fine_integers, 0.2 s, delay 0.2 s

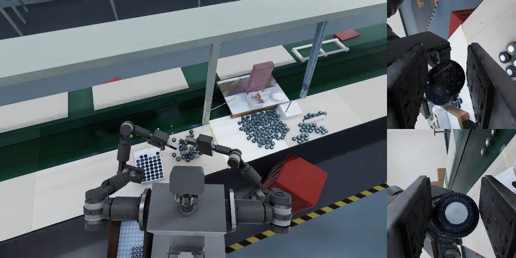R 428 15 210, 34 92 -17, -9 -15 -98, 29. L 380 88 217, -19 -88 -44, 16 42 -90, 23. Camera -134 -15 1278, 52 0 -86, 2 -100 1
42830,1486,20994,-17190,3323,-2381,2942,37977,8765,21738,-3602,-25796,16180,2328

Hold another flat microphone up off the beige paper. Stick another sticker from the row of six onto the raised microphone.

40739,2257,22514,-15308,4604,-1136,1874,37651,6186,23280,-3403,-23658,19014,1762
